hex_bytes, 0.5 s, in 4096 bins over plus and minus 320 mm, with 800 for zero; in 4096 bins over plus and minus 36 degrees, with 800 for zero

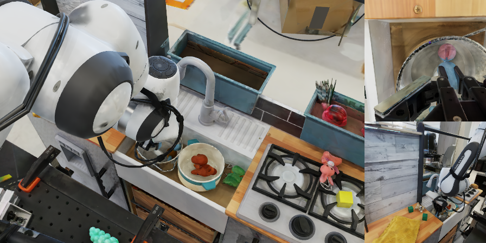R -73 992 584, -9 99 5, 50 0 86, 15. Camera 949, 0 83 55, 100 0 0

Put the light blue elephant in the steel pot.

8037FE800800800800FFD
